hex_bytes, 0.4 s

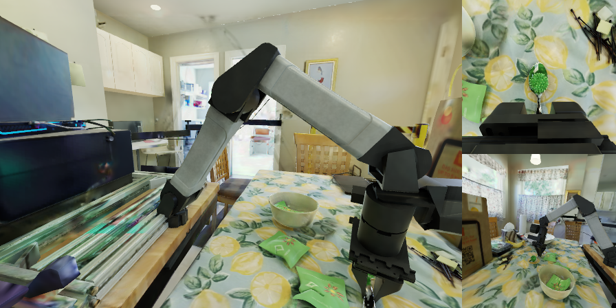R 242 302 269, 20 93 29, 82 0 -57, 11. Camera 316, 0 19 98, 100 0 0

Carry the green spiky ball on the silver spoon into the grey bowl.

85F7E373781F7F47EDFFF
